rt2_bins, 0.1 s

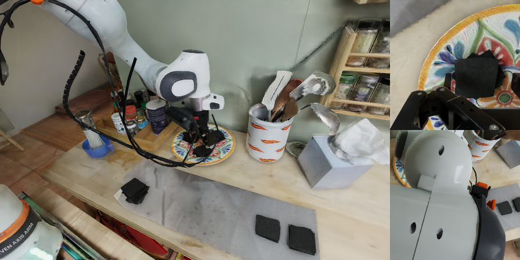R 511 -248 44, -6 -3 -100, 40 91 -5, 76. Camera 34 -536 524, 68 44 -58, 49 -87 -7

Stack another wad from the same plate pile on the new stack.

0 128 128 127 128 128 128 37
